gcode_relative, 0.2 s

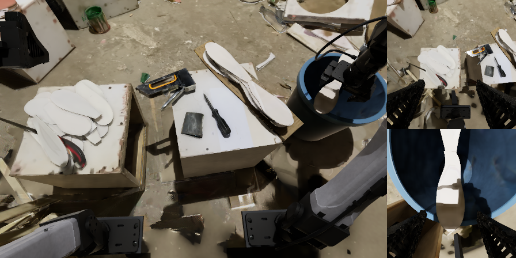R 385 -476 16, 10 -13 -99, -65 -76 4, 91. L 274 274 307, 47 -1 -88, 1 -100 1, 94. Camera 43 7 545, 39 -3 -92, -4 -100 2

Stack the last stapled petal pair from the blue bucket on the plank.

T1 G91 G1 X1.1 Y-1.1 Z-6.4 A0.0 B0.0 C0.0 S91.5
